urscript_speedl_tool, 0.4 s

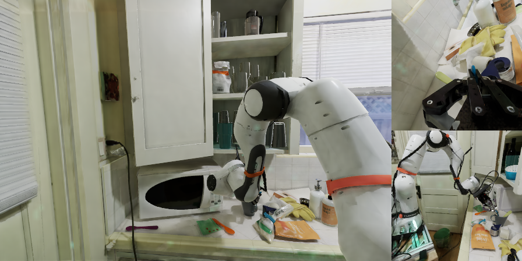R 318 428 912, 76 40 52, 23 58 -78, 6. Camera 563, 0 9 100, 100 2 0

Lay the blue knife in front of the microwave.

speedl(in_tool([0.091, -0.056, -0.053, 0.00, 0.00, 0.00]), a=5)
rq_move(255)
